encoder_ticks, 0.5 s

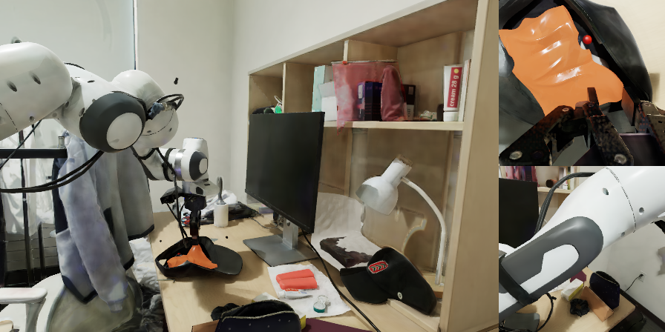R joints 14 59 29 -71 -30 123 77, 621 418 76, 0 0 -100, 47 88 0, 30. Camera 234 -495 472, 54 83 -14, 84 -55 2
2211,2718,2379,1240,1708,3450,2923,30

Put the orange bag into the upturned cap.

2210,2714,2381,1237,1709,3446,2929,30
